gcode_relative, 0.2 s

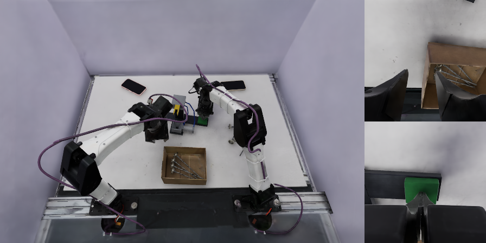R 425 -105 42, 26 -3 -97, -17 -99 -2, 0. L 248 112 142, 31 -3 -95, 8 -100 6, 44. Camera -158 15 926, 53 -1 -85, -2 -100 0

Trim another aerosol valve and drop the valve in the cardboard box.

T2 G91 G1 X10.8 Y12.0 Z0.5 A0.8 B0.7 C-8.1 S45.5
